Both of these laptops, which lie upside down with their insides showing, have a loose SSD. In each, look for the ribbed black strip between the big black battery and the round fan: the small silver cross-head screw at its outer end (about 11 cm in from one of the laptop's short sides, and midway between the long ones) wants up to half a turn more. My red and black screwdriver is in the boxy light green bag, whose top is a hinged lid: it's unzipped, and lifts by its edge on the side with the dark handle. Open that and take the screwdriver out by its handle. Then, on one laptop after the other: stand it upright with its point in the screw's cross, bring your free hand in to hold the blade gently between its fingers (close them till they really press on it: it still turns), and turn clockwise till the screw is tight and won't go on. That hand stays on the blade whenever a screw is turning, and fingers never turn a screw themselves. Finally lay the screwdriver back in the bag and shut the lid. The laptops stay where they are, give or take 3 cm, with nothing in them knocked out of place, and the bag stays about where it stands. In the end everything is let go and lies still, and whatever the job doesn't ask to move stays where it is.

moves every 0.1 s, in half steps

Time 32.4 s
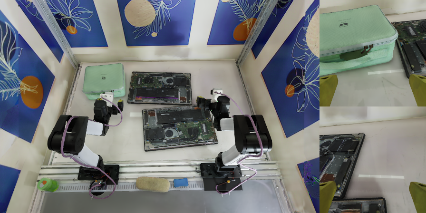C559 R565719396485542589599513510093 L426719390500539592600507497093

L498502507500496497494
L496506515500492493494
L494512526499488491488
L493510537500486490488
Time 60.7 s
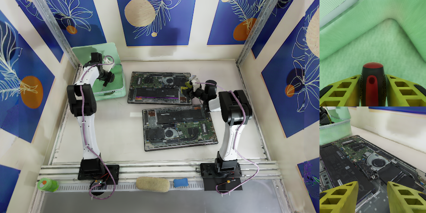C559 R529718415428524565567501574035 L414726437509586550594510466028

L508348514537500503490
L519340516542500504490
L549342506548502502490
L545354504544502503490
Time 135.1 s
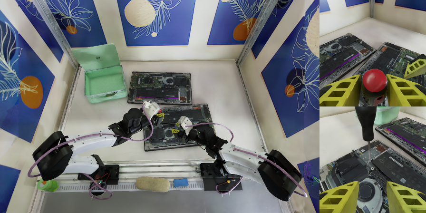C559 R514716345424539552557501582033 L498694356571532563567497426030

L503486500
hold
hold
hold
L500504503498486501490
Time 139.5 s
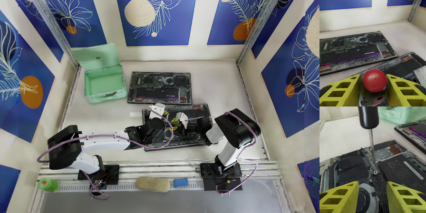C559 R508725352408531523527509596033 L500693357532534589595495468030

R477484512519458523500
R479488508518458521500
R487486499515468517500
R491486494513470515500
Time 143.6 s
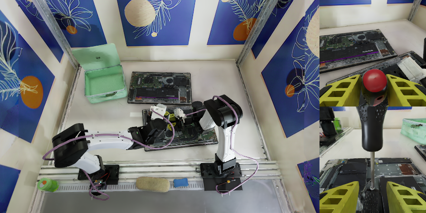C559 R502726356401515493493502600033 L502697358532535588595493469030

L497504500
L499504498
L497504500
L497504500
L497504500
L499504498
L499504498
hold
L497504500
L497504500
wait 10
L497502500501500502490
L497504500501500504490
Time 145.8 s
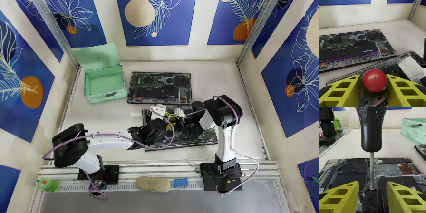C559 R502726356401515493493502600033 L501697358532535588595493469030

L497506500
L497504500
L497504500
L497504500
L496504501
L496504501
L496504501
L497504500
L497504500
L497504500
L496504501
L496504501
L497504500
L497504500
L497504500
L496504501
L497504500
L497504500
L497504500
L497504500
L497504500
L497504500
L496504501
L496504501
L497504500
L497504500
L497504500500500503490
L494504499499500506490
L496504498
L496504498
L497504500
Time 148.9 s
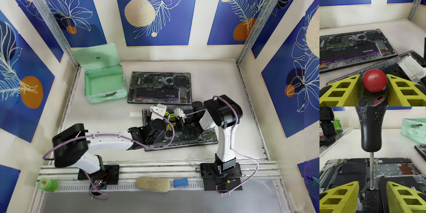C559 R502726356401515493493502600033 L501697358532535588595494468030

L497504500
L497504500
hold
hold
L502504499
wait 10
L501504502
L501506502
L501506502
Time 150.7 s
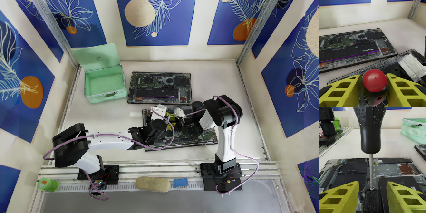C559 R502726356401515493493502600033 L501698358532535588595495468030

L501506502
L503506500
L503506500499498498490
L503506500
L503506500
L501506502
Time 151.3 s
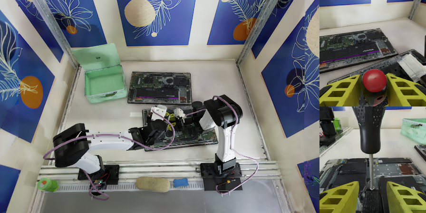C559 R502726356401515493493502600033 L502698357531535588595495468030

L502506503
L501506502
L503506500
L503506500
L501506502
R489500498500498500495 L501506502
R480500497500496500495 L503506500
R479500498500496500495 L503506500
R476500500500498500495 L501506502
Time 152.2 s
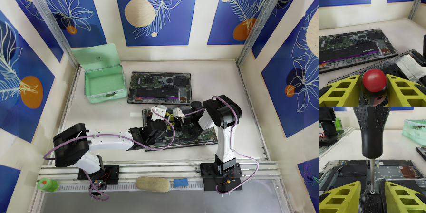C559 R500725355401515491491501600028 L502698357531535589595495469030

R478502501499498498495 L503506500
R478504501499500498495 L503506500
R477504502499498498495 L501506502
R482506503 L503506500
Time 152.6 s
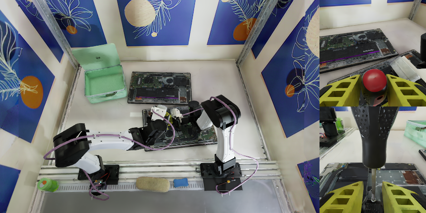C559 R497725355402515490490500599021 L502698358531535589595495469030

R488510504 L503506500
R495516504 L503506500
R496516501494502499500 L503506500
R496516501494502499500 L503506500
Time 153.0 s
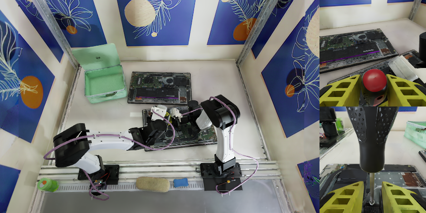C559 R497725355402515490490500599021 L502698358531535589595495469030

R496514501 L503506500
R496512501 L503506500
R497512500 L503506500
R497510500 L503506500
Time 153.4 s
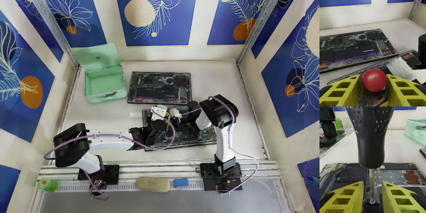C559 R496726355402515490490502599021 L502698358531534589595495469030

R498504501 L503506500
L503506500
L503506500
R500500500500500500495 L503506500
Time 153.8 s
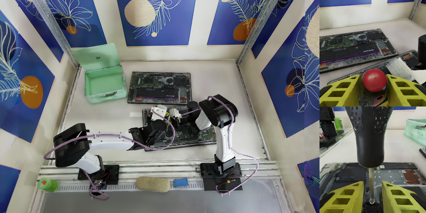C559 R496726355402515490490502600020 L502698358531534589595495469030

R500500500500500500495 L503506500
R500500500500500500495 L503506500
R500500500500500500495 L503506500
R500500500500500500495 L503506500
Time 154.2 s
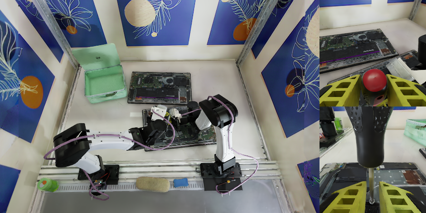C559 R496726355402515490490502600013 L502698358531534589595495469030

R500500500500500500495 L503506500
R500500500500500500495 L503506500
R500500500500500500495 L503506500
R500500500500500500495 L503506500
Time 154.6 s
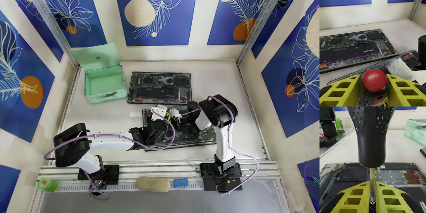C559 R496726355402515490490502599005 L502698358531534589595495469030

R500500503500500500495 L503506500
L503506500
L503506500
R501500502500500500508 L503506500
L503506500
L503506500
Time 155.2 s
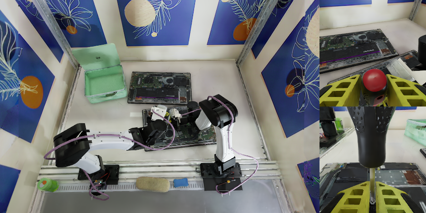C559 R496726355402515490490502599004 L501698358531534589595495469030

L503506500
L503506500
L503506500
L503506500
L503506500
L504506499496508498490
R502500499 L504508499496514498490
L506508498496530498490
L506510495497546500490
L510508493496558501490
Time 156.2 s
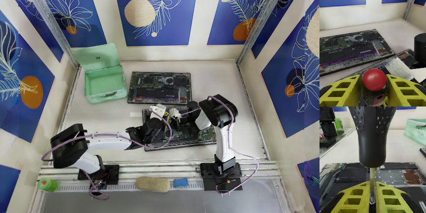C559 R496726355402515490490503599005 L501697358540534585591494459030

R499500496 L512508489497564502490
R499500496 L513508488498566504490
R502500496 L514508485500568503490
L511508482501568504490
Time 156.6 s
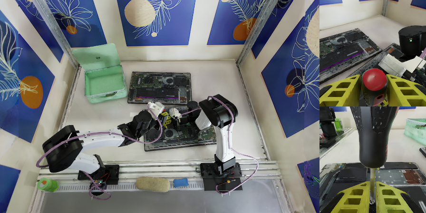C559 R496726356402515490490503599005 L502698359562535570576492436030

L510510480501568504490
R501500494 L508510477501568504490
R499500496 L505510476502568503490
L505510476504566505490
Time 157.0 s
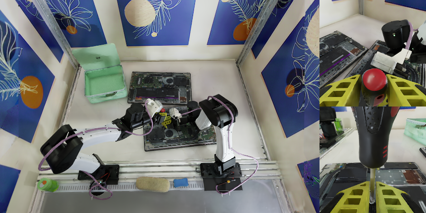C559 R496726355402515490490503599005 L502698358580535549554491417030

L506506478504566505490
L506508481504566505490
L503508480502566503490
L501508482502564503490
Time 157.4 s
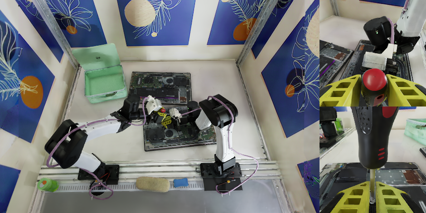C559 R496726355402515490490503599005 L503697357591535522527491404030

L499506481502562503490
L497506482502562503490
L495508484501562502490
L492508486501560502490
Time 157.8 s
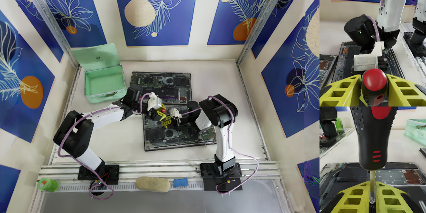C559 R496726355402515490490503599005 L504698356593536493497491401030

L489508485503558500490
L487508485503548500490
L488508487504540499490
L487508489504524499490
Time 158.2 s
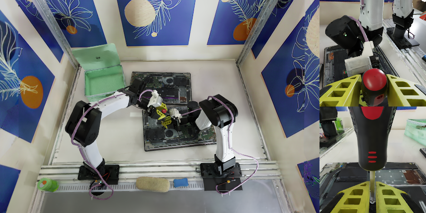C559 R496726355402515490490502599005 L503697355589535471473490404030

L488508494504514499490
L489508498503506500490
L492508503
L494508505
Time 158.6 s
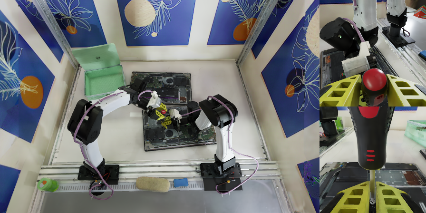C559 R496726355402515490490500599005 L503697354588534467468493406030

L495508506
L495508506
L496508508
R501504502 L496508508497496502514
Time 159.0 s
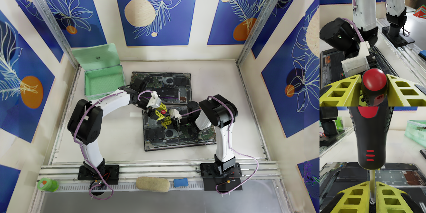C559 R496726355402515490489500599005 L503697353588534467467494406030

R501506502 L496508508497496502512
R501506502 L498500504498498501520
R501506502 L502476496500504493509
R503506500 L509456506505490486513
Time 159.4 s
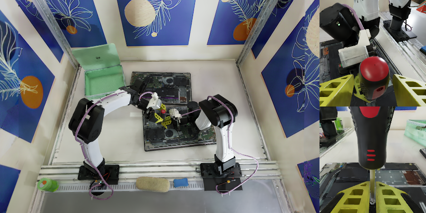C559 R496726355402514490490501599005 L501702354586540468470490405051

R503506500 L515446521509474481509
R503506500 L515444524510458480505
R502506499 L516422528517450475500
R502506499 L519410533523446474500
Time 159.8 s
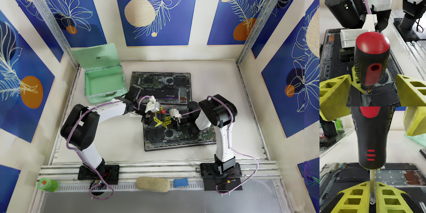C559 R496726355402514490490501599005 L499706353589543486491486401057

R500506500 L522408534524446472500
R499506498 L524410532524446472500
R499506498 L521412532523444471500
R500506500 L519410533523444471500
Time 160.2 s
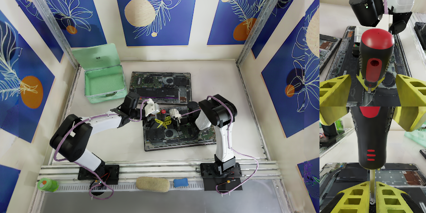C559 R496726355402514490490501599005 L499707354589544512518490402057

R501506502 L516406533525442470500
R500506500 L514404532526442471500
R500506500 L511404532524442472500
R500506500 L508404531523440474500
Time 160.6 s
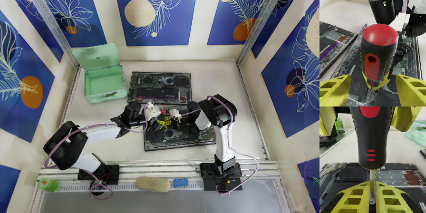C559 R496726355402514490490501599005 L499708355581545536543496410057

R500506500 L506406532521440475500
R500506500 L502408530521438475500
R500506500 L500408530520436473500
R500506500 L498410528518436474500
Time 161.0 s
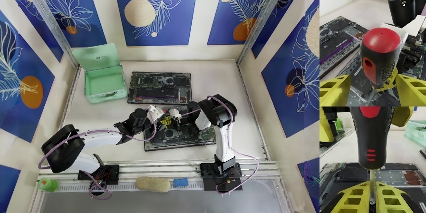C559 R496726355402514490490501599005 L499708355567547558565503424057

R500506500 L497412527517436473500
R500506500 L496414525516436471500
R500506500 L500414524516436471500
R500506500 L504414526513436471500
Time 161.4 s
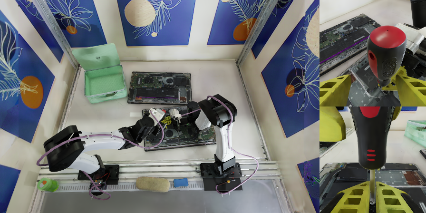C559 R496726355402514490490501599005 L497707355547545576582509444057

R500504500 L508420524512434472500
R500506500 L511426522512442472493
R500506500 L515428517512448472493
R500506500 L515430517512458469495
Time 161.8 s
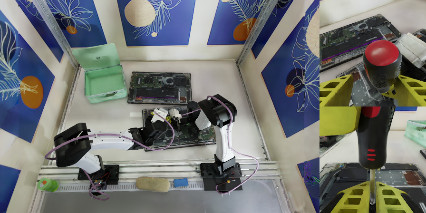C559 R496726355402514489489501599005 L499705356527544586593513464051

R502506499 L512430516512468469500
R502506499 L511434515511478467500
R502506499 L512434513511484467500
R502504499 L515434514512488469500
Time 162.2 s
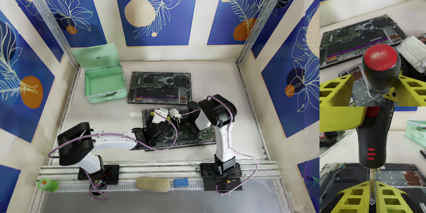C559 R496726355402514489489501599005 L498705356522543587595512470051

L517434513512488469500
L518434514512490469500
L515438514512490472500
L513450511508494477500
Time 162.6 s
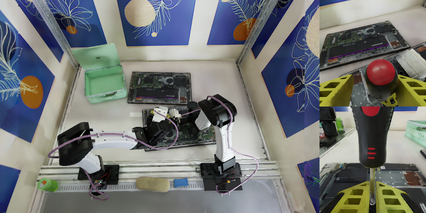C559 R496726355402514489489501599005 L499701358520539590597507476051

L511464505506498481500
L510478500503502488500
L509486499500504493500
L508496497498506497500
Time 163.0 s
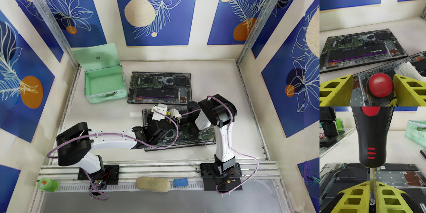C559 R496726355402514489489501599005 L500697359520535592598501478051

L505502496497506500500
L506504495498506501500
L506506495497506502500
L505508496497506502500
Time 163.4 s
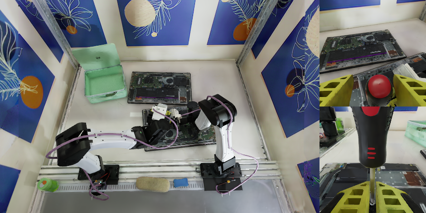C559 R496726355402514489489501599005 L500696359521535591597500477051

L503508498
L502506496
L500506497
L499506498
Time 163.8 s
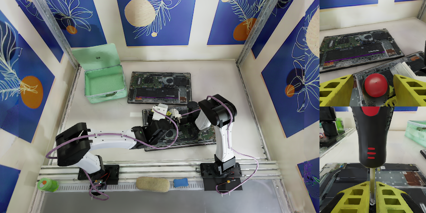C559 R496726355402514489489501599005 L501696358523536591597500476051

L496504501
L496504498
L496504498
L496504498
L496506501
L496506501
L498504497500498503492
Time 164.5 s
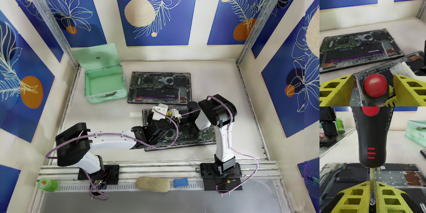C559 R496726355402514489489501599005 L501696358523536591597500475049

L499504496500498503491
L498504497500498503489
L498504497500498503493
L499504498
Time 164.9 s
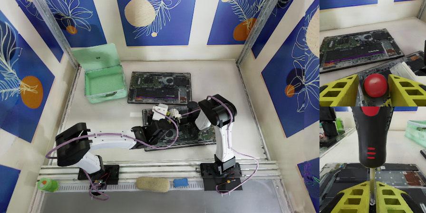C559 R496726355402514489489501599005 L501696358523536591597500475037

L499504498
L499504498
L499504498
L497506500500498500463
L497506500500498500463
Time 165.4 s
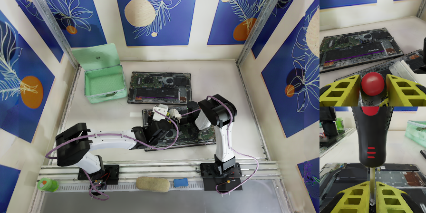C559 R496726355402514489489500599005 L501697358523536590597501475032

L497506502500498500469
L497508502500498500469
L497508502500498500470
L497508502
L497508502
L497508502
L497508502
L497508502
L497508502
L497508502
L497508502
L498508501
L498508501
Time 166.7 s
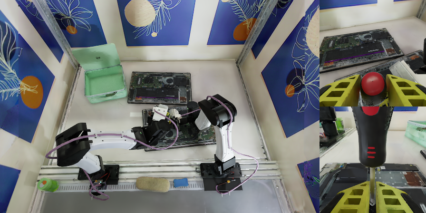C559 R496726355402514489489500599005 L501697358523536591597500475032

L500508500
L500508500
L502508499
L502508499
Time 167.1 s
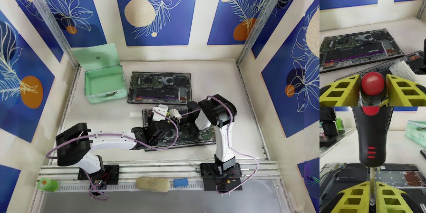C559 R496726355402514489489500599005 L501697358523535591597500476032

R502504499 L502510499498506501490
R501504502 L502512499498512501490
R501502502 L503512498497528502490
L505512496495544504490
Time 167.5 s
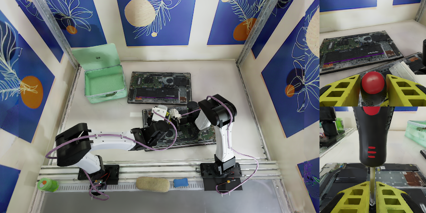C559 R496726355402514489489501599005 L500697358526532591596499472032

R503500500 L506512495492556506490
R503498500 L510512493494560509490
L515512489495562511490
L515512487497562512490
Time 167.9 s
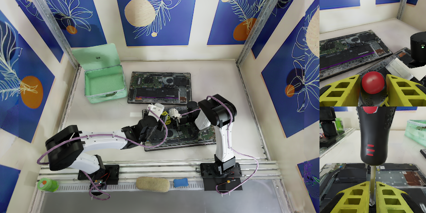C559 R496726355402514489489502599005 L500697359547533582588495452032

R503498498 L514512485498562514490
R503498498 L513512483499560513490
R503498498 L510512480499558513490
R502498496 L509512479501558512490
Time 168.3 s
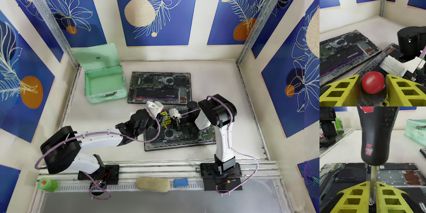C559 R496727356402514490490502599005 L501697359564534569574494434032

R502498496 L506512478501556512490
R502498496502500499508 L505512476502554513490
R502498496 L505512476504552512490
R502498496 L504512478504550512490
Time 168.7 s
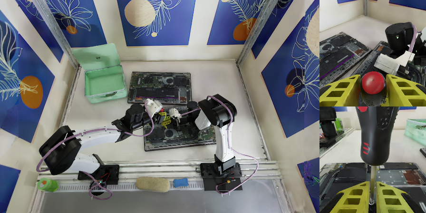C559 R496727355402514490490503599005 L501697358577534554559494420032

R502498496 L504512478503550510490
R502496496 L503512480501548512490
R502496496 L504512482501548512490
R502496496 L503512483501548512490
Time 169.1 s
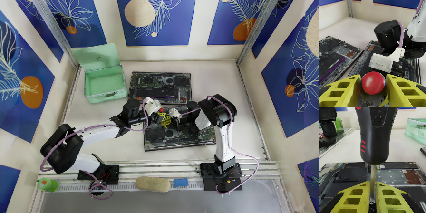C559 R496727355402514490490503599005 L502697358586534539543495410032

R502496499 L501512482501548512490
R502494499 L500512483501546512490
R502494499 L499512481503546510490
R500494497 L497512482501546509490
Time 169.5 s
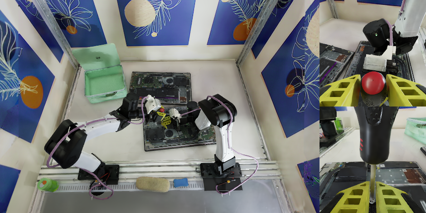C559 R496727355402515490490503599005 L502697357591534523526495404032

R500492497 L495512484501546509490
R500500500500500500500 L500500500500500500490
L500500500500500500490
L497498500
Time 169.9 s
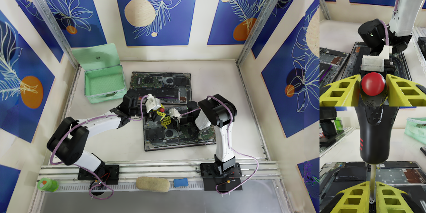C559 R496727355402515490490503599005 L502697357593534516519494402031

L495498504
hold
L499502498500504503490
L499506498500510503490
L500504497501516504490
L500504497501520504490
L500504497501526504490
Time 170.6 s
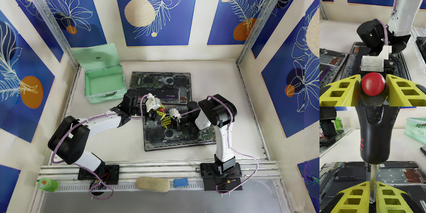C559 R496727355402515490490503599005 L503697357593534513516493402031

L500500500500500500490
L500500500500500500490
L499498498
L496500501
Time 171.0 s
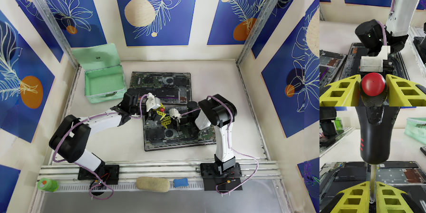C559 R496727355402515490490503599005 L503697357594533511514493401031

hold
L497498502501490502490
L497496502501480502490
L495496504500480503490
L495496504501484504490
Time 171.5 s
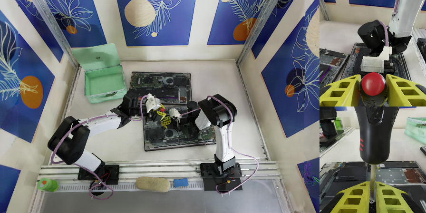C559 R496727355402515490490503599005 L503697357593532516519493402031

L495496504500492503490
L494496502500494503490
L494496502
L494498502
